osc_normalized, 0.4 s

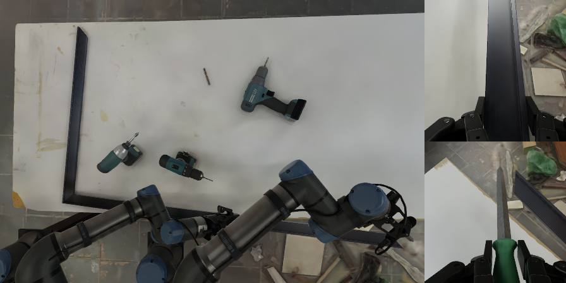R 260 -1077 283, -31 -52 -80, -73 67 -16, 29. L 165 -615 85, -6 -73 -68, -100 8 0, 45. Camera 483 -608 1199, 0 8 -100, 0 -100 -8

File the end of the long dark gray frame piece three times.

[0.000, -0.001, -0.003, 0.000, 0.000, 0.000, 1.00, -0.001, -0.002, 0.001, 0.000, 0.000, 0.000, 0.87]
